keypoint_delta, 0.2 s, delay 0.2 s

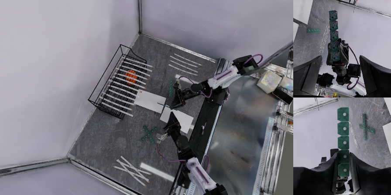R 167 987 259, -92 29 -28, 32 94 -8, 23. L 162 961 186, -40 22 89, -25 -96 12, 81. Camera 1142, 1 95 31, 100 -1 0

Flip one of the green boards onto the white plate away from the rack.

R498491499505503497487461500 L500500500
